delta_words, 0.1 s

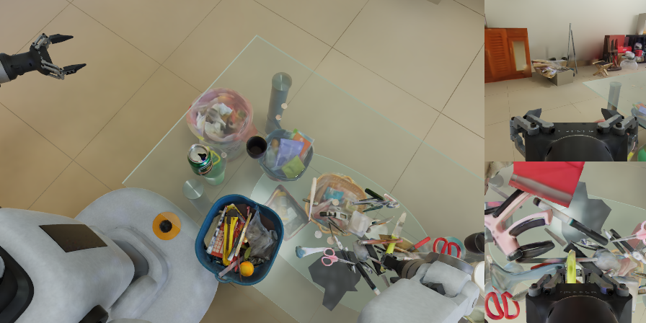R 395 959 2, 7 98 17, -90 -1 44, 27. L -463 836 577, 85 27 46, 48 0 -88, 102. Camera 1001, 0 96 28, 100 0 0

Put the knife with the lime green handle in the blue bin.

R right 2 down 11 near 1 tipnear 1 close 3
